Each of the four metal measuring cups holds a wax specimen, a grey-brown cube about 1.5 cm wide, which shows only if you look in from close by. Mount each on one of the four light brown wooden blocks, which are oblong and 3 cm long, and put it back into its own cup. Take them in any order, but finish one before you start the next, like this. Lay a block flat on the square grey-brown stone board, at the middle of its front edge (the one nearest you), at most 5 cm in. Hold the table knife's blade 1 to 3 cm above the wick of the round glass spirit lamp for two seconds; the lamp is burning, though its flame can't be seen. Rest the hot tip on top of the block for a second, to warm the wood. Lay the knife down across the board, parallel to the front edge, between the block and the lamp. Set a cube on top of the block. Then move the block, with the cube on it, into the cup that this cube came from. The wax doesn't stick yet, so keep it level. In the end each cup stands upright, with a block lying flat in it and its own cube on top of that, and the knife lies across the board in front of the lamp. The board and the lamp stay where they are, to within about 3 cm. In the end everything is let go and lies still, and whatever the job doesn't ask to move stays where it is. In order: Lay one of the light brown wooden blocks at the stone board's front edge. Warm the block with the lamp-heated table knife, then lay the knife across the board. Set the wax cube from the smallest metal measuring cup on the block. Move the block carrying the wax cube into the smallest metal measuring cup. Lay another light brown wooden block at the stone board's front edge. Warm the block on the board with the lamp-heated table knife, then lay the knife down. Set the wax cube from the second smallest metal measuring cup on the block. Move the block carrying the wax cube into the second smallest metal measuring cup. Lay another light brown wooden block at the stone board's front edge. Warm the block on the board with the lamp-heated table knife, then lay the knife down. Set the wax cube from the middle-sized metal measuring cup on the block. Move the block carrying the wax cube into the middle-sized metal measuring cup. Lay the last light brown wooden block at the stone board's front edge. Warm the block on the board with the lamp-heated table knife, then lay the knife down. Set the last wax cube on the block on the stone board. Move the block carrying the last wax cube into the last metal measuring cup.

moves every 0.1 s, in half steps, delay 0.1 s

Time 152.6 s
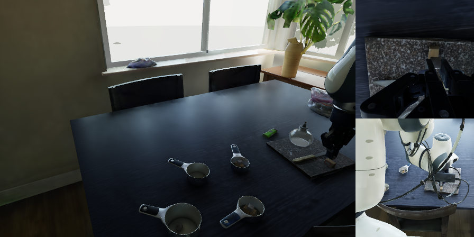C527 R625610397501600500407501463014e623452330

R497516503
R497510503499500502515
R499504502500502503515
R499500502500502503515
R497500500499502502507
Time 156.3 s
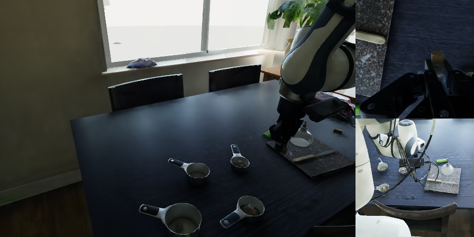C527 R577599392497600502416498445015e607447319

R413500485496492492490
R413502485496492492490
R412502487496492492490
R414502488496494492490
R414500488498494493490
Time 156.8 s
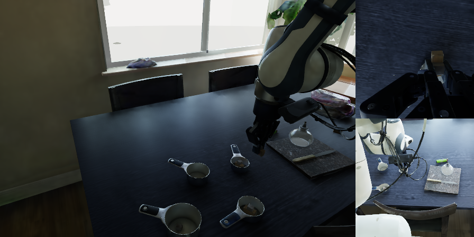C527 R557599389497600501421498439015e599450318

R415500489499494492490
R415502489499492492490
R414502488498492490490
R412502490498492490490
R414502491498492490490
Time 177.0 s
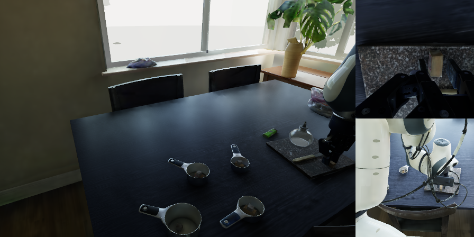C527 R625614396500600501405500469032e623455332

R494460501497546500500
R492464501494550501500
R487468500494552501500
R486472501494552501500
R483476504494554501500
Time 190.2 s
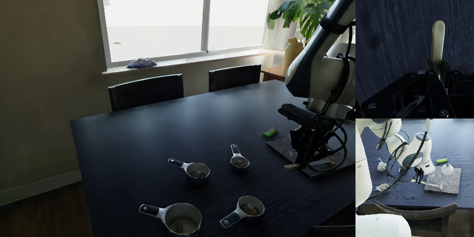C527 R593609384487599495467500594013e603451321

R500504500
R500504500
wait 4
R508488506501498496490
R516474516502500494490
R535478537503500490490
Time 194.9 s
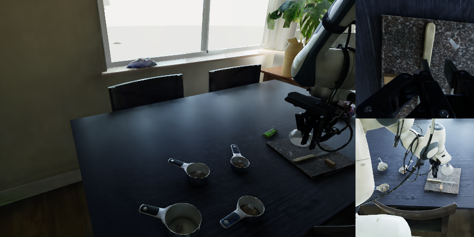C527 R608604405496600499457499590024e604455325

R422476425497482497500
R424486426498482496500
R423486430500482497500
R423486436503482497500
R422486438504482498500
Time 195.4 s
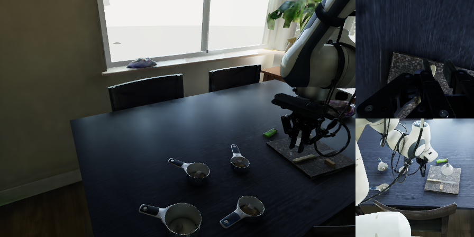C527 R591601393498600496443502582023e599450318

R423484439506482499500
R423486439506482499500
R423484439504482498500
R425484440504482498500
R424486442504482498500
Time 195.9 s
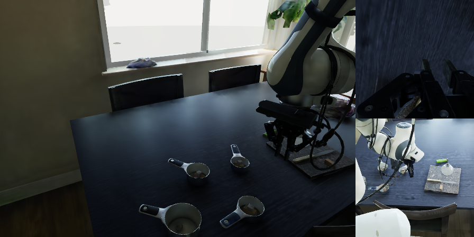C527 R575601383499600496431502572023e595449312

R424486442506484499500
R425488440504484501500
R425488440504482501500
R426486441506482499500
R425486443506482499500
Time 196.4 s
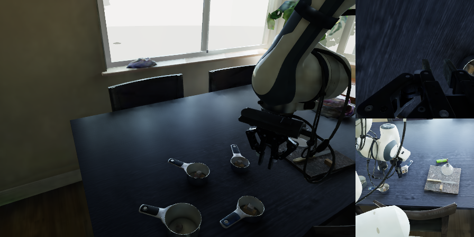C527 R561601375499600496422501563023e591448308

R425486443506482499500
R422488443504482501500
R423488446504482501500
R421488448504482501500
R419490451506482499500
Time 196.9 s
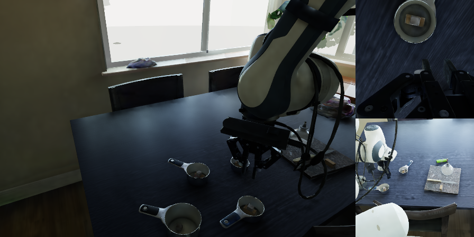C527 R544601363499600497413501549023e587448302

R419490451504482498500
R419494451504482498500
R419498451501482498500
R420502449501482498500
R420504449500482497500
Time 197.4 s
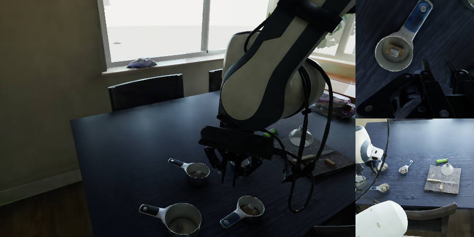C527 R529599354498600499407499536023e583449297

R420504449501482496500
R417504449501482496500
R420506452501484496500
R441506464501490496500
R452508470501492496500
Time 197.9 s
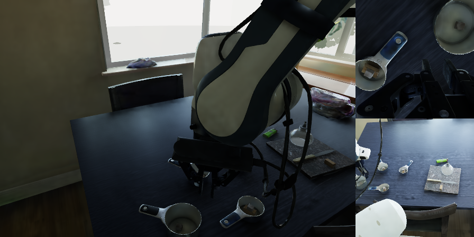C527 R514599345499600499403499522023e579451293

R458510475500492497500
R461510475500492497500
R464508475500494497500
R474508481
R480510483501496496500
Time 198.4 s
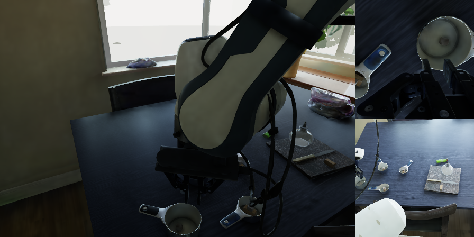C527 R507600341498600499401498517023e576453292

R483512486
R483514486501496496500
R483514486
R483514486500496497500
R483514486
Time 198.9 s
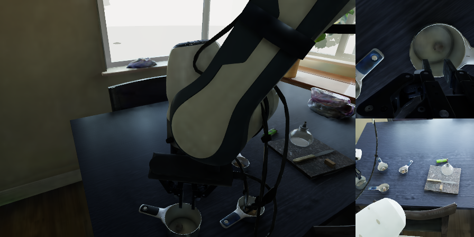C527 R504602339499600500401499514023e574455292

R487512487
R492508491
R495506493
R497504495
R498502493
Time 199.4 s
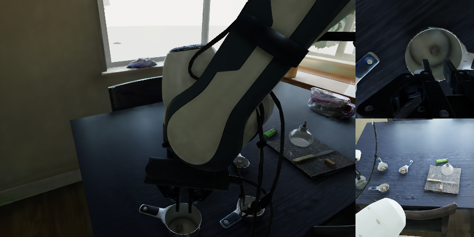C527 R503603339499600500401499513023e573457292

R499502494
hold
hold
hold
hold
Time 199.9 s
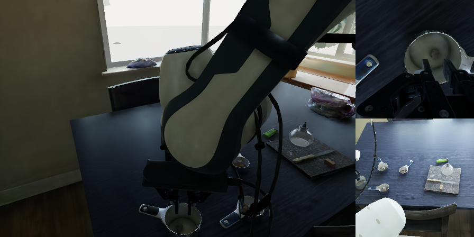C527 R503603338500600499401500512023e573457291

hold
hold
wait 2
R490512502
R482524506500504500500
R481544507500508500500
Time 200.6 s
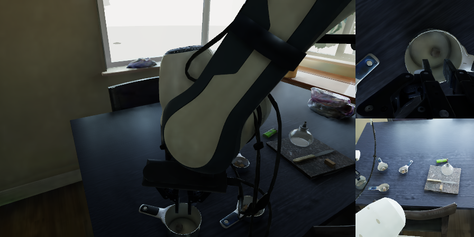C527 R502604338500600500401500513023e572458291

R481556507500510500500
R485554506500508500500
R489550501499506502500
R490542500
R491532498499504504500
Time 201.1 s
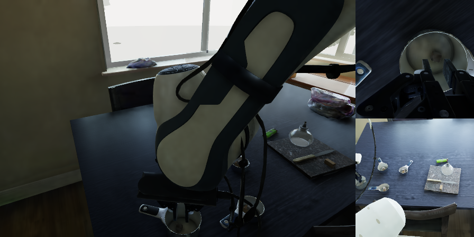C527 R502612339503600500401503517023e568464292

R488520498499502507500
R488512498499502507500
R486506498499502507500
R487502497499502507500
R487502497499502507500
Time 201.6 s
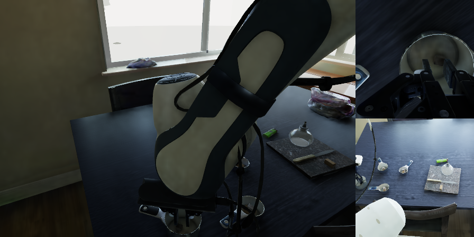C527 R502615339503600500402503517023e567466293

R490502497499502507500
R491510498499500507500
R496516499
R500520500
R503516503
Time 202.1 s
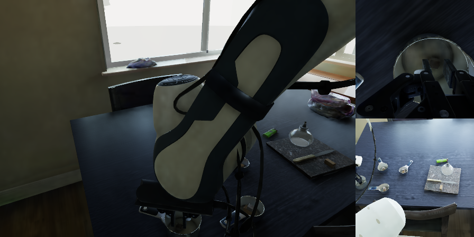C527 R500616338501600500402501519023e566467293

R500514503
R499512504
R497510503
R497510503
R497508503499498502477
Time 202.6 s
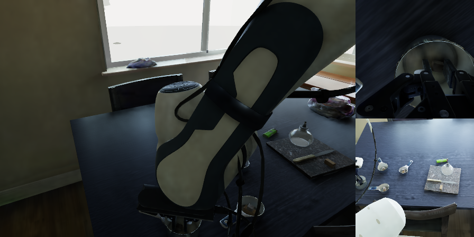C527 R501618338501600500402501519023e566468293

R497506503499498502477
R497504503499498502480
R497502503499498502486
R497502503499498502486
R497502503499498502486
hold
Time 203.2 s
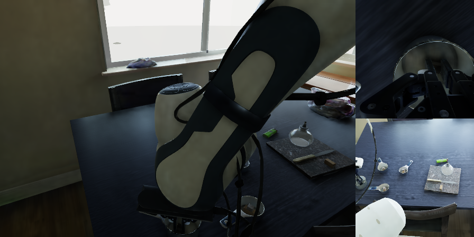C527 R501619339500600500402500519015e566469293

hold
R506482499
R509462495
R511432493
R511404493
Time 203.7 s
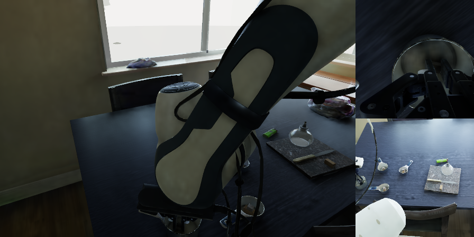C527 R500618339499600500402499518015e567467294

R518384497500496497490
R527376499499492494490
R557390506498490493490
R584410512499488492490
R608440520499488492490
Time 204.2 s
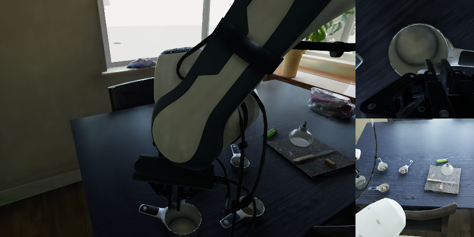C527 R498603342496600500401496516015e572459293

R621462523499488492490
R626474527501488493490
R622478528502488494490
R616478529504488495490
R613476526503486497490
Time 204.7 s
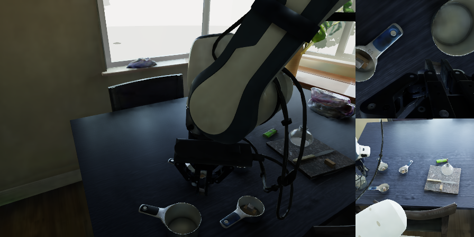C527 R517600349499600499400499509015e580451296

R610476527503486497490
R610476527503486497490
R609476525503488497490
R607476524501488498490
R607476524501488498490
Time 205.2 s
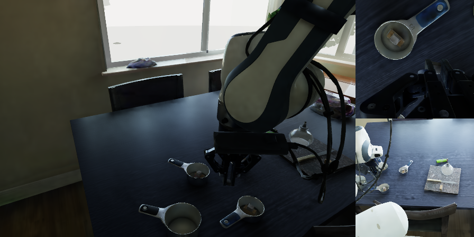C527 R535599357499600499400499502015e586448300

R606476526501486498490
R603478523501486498490
R601478522501486498490
R600478521501488498490
R598480519501488498490
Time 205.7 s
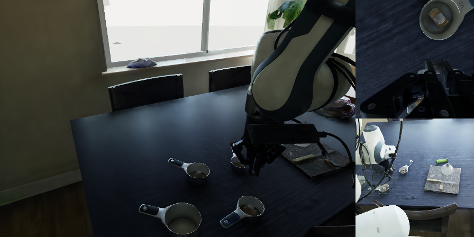C527 R553599366500600500400500495015e593445305

R598480519500488500490
R598480519500486500490
R597480521500486500490
R596478520501486498490
R593480520501488498490
